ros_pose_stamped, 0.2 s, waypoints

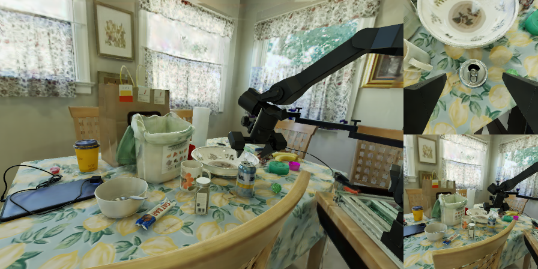R 278 -285 159, 16 -47 -87, -95 -32 1, 86. Camera 365 348 356, 14 -97 -21, -99 -16 7
pose: {position: {x: 0.2776, y: -0.2853, z: 0.1593}, orientation: {x: 0.786, y: -0.562, z: 0.208, w: 0.153}}
gripper: {position: 0.0860}

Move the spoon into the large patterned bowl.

pose: {position: {x: 0.2776, y: -0.2852, z: 0.1625}, orientation: {x: 0.785, y: -0.562, z: 0.209, w: 0.153}}
